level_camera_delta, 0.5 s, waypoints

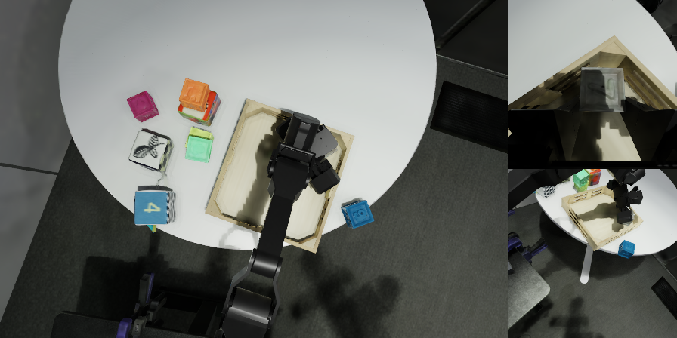R 155 903 143, 45 84 30, 55 0 -83, 44. Camera 942, 0 99 11, 100 0 0

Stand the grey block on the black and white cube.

R374414488500476500490
